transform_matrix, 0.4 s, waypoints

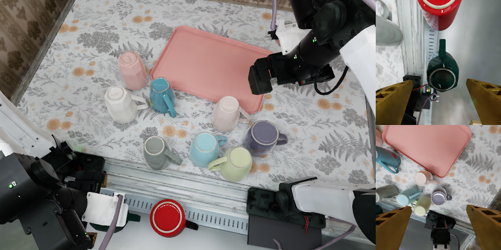R 220 -202 246, 21 9 -97, 42 -91 0, 93. L -104 141 124, 5 -15 -99, -99 -13 -3, 93. Camera -119 -67 701, 40 8 -91, 20 -98 0
right matrix: 0.885 0.416 0.209 0.220 0.405 -0.909 0.093 -0.202 0.229 0.002 -0.974 0.246; gripper: 0.093
left matrix: 0.119 -0.991 0.053 -0.104 -0.981 -0.126 -0.147 0.141 0.153 -0.035 -0.988 0.124; gripper: 0.093

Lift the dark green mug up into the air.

left matrix: 0.092 -0.995 0.030 -0.108 -0.983 -0.096 -0.154 0.137 0.157 -0.015 -0.988 0.082
